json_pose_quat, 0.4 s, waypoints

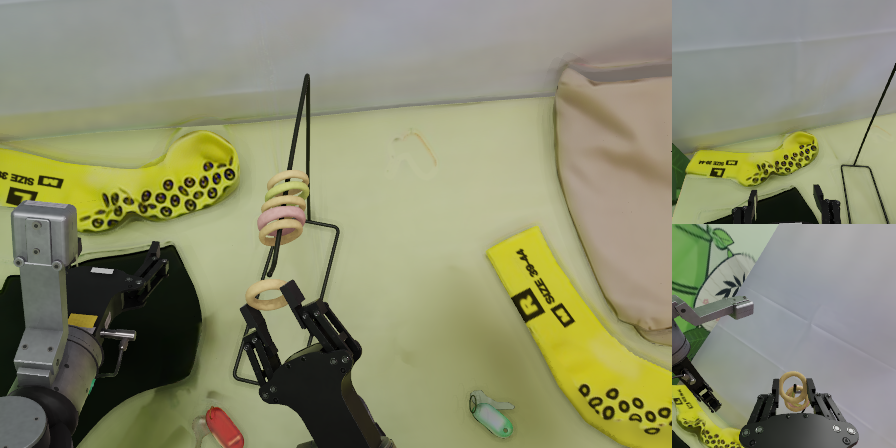R 358 56 299, 84 42 35, 21 -84 50, 33. L 464 218 164, 80 -12 -59, -16 -99 -1, 70. Camera 172 21 983, 35 -3 -94, -8 -100 0
{"right": {"position": [0.358, 0.056, 0.299], "rotation": [0.040, 0.496, 0.282, 0.820], "gripper": 0.033}, "left": {"position": [0.464, 0.218, 0.164], "rotation": [0.030, 0.887, -0.074, 0.454], "gripper": 0.070}}

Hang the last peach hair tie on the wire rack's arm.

{"right": {"position": [0.384, 0.054, 0.292], "rotation": [0.041, 0.496, 0.284, 0.819], "gripper": 0.021}}
